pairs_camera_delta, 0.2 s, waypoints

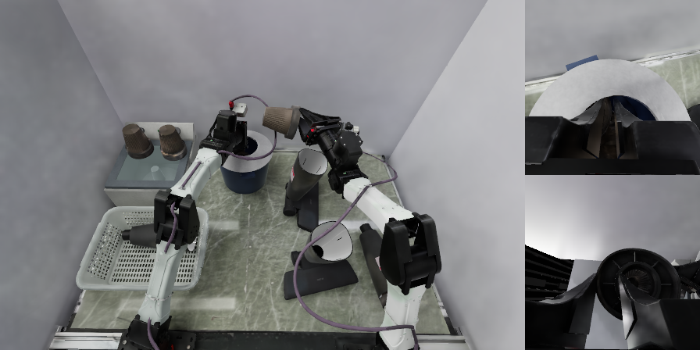R 121 -184 783, -36 -85 39, -25 49 83, 31. L -71 -138 993, 29 -37 88, 96 14 -26, 15. Camera 867, 2 -63 -78

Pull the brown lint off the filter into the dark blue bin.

R: position x=-2 y=+1 z=+0 rotation rx=+0.0 ry=-0.1 rz=-0.5 grip=-31 | L: position x=+1 y=+0 z=-19 rotation rx=-2.2 ry=-0.2 rz=+0.1 grip=-1
